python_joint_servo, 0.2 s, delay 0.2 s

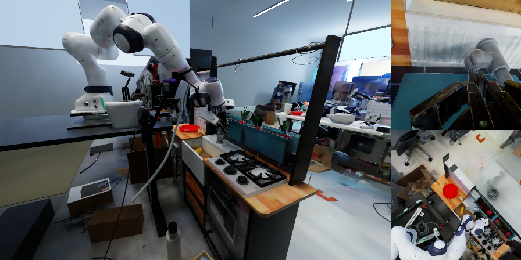R joints -59 73 35 -90 -22 165 -40, 664 -273 203, 42 23 -88, -24 96 14, 11. Camera 147 -1038 488, 37 88 -29, 92 -39 0
arm.servo_j([-1.032, 1.269, 0.605, -1.564, -0.392, 2.879, -0.705])
arm.gripper.move(0.011)

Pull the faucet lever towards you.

arm.servo_j([-1.068, 1.243, 0.593, -1.637, -0.396, 2.901, -0.714])
arm.gripper.move(0.000)
